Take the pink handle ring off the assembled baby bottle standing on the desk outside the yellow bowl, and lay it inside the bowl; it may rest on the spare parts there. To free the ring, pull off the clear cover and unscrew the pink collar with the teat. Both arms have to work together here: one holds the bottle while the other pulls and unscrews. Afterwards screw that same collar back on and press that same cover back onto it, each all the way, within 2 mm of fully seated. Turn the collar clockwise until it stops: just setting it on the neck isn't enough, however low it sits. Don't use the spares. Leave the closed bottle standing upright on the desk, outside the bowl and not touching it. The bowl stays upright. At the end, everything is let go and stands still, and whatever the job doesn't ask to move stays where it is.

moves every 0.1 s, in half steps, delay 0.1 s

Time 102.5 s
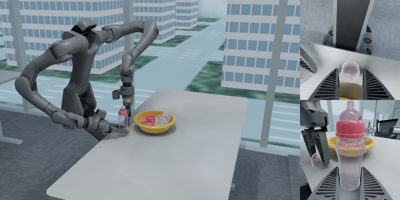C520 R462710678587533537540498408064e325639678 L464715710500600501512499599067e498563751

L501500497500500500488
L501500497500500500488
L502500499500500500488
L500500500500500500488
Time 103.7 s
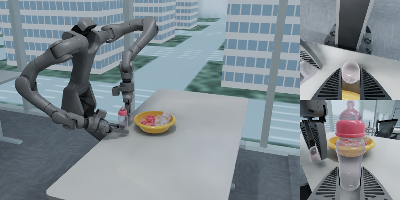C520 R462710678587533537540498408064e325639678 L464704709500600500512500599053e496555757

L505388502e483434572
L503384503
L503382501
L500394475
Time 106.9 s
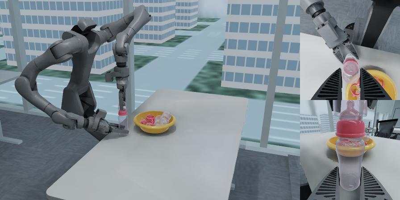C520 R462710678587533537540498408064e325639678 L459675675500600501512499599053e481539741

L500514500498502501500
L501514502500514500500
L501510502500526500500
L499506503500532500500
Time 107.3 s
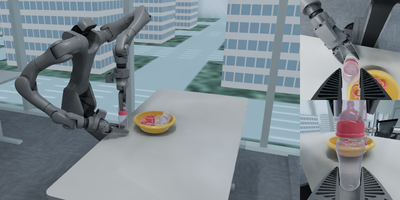C520 R462710678587533537540498408064e325639678 L459677675500600500522500598053e482540740

L499504503500536500500
L499504503501538502500
L499504503501538502500
L499504503502538499500
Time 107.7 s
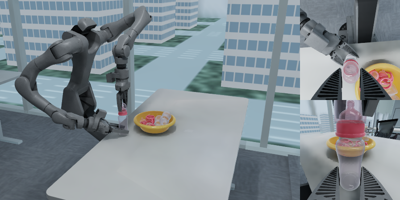C520 R462710678587533537540498408064e325639678 L459678675500600500547500588053e482541740

L501504502502538499500
L501504502500538500500
L499506503500538500500
L498506501501536502500
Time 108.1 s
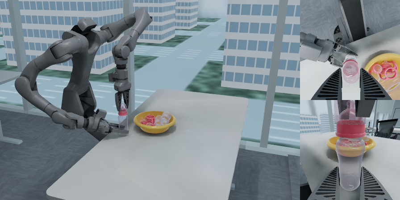C520 R462710678587533537540498408064e325639678 L459678675500600500567500574053e483542739

L498508501501534502500
L498508501500526500500
L498510501500518500500e494502489
L499510503500510500500
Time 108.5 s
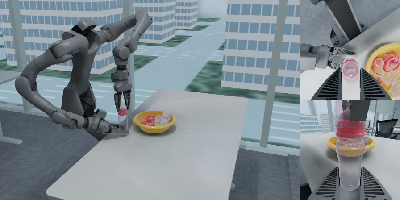C520 R462710678587533537540498408064e325639678 L459680675500600500582500558053e483544738

L499508503
L501508502
L501508502
L499508503
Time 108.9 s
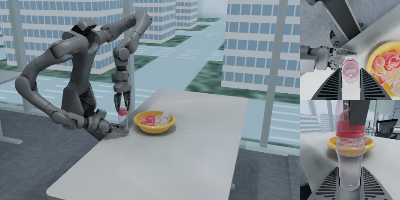C520 R462710678587533537540498408064e325639678 L459681674500600500582500557053e483544737

L499510503
L499508503
L499506503
L499504503
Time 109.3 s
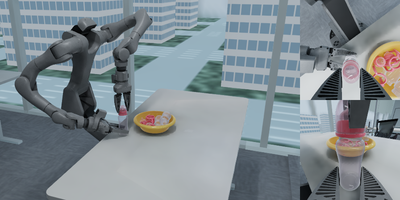C520 R462710678587533537540498408064e325639678 L459681674500600500582500557053e483544737

L499504503
L499506503
L499506503
L499504503
L499504503
R500500500501498502526 L499506503502500499527
R500500500501498502526 L499506503502500499527
R500498500502500499519 L501502502500500500515
R504492499
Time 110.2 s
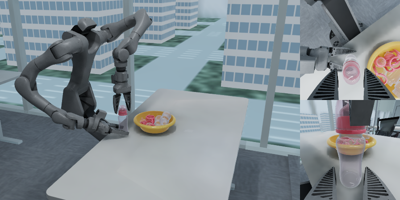C520 R461711678586535538541499409088e325639678 L459682675500600500583500556078e482545737

R504492499
R504494501
R502496499
R490490495 L500484500
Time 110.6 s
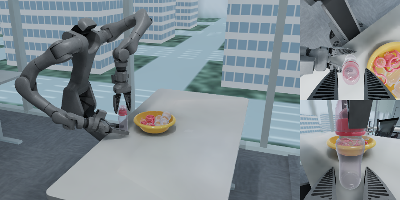C520 R462711678586534538540499409088e325639678 L459682675500600500583500556078e482544737

R480482490 L500466500
R464474489 L500442500
R455468486 L503430501
R448462485 L505430502
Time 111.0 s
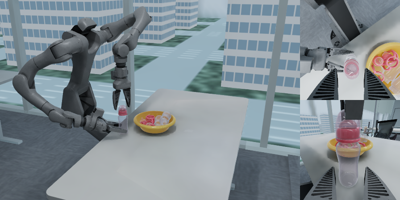C520 R457705674587533537540499408088e321635678 L458672675500600500583500556078e481540740

R443460484 L506434500
R457472492 L506462500
R472488499 L504486501
R483492500 L501496502e481484494
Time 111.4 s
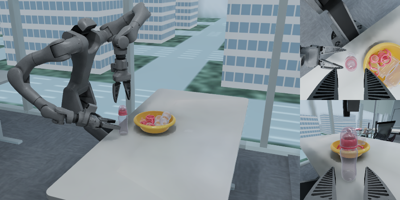C520 R449699671586533538540499408088e316628677 L459664674500600500582500557078e479535743

R487492498 Le478482493
R487494500 L500496500
R489494500
R489494498
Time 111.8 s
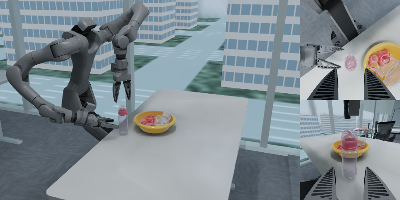C520 R447697671586534538540499408088e315626677 L459664675500600500582500557078e477533742

R489494500
R492496501
R496498501
hold
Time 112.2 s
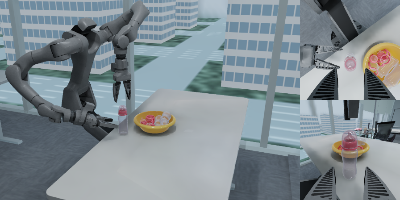C520 R446697670586534538540499409088e315625677 L459664675500600500583500556078e477533742

hold
hold
hold
hold
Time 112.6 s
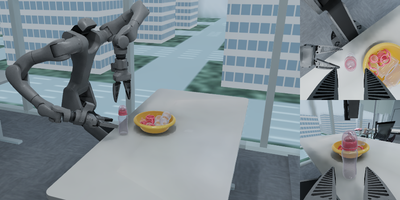C520 R446697671586534538540499409088e315625677 L459664675500600500583500556078e477533742

hold
hold
hold
hold
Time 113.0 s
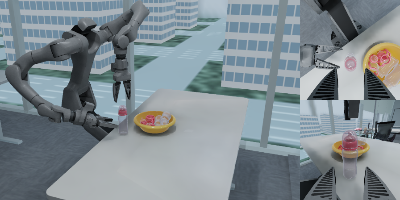C520 R446697671586534538540499409088e315625677 L459664675500600500583500556078e477533742

hold
hold
hold
hold
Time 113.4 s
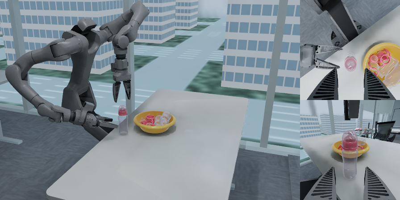C520 R446697671586534538540499409088e315625677 L459664675500600500583500556078e477533742

done
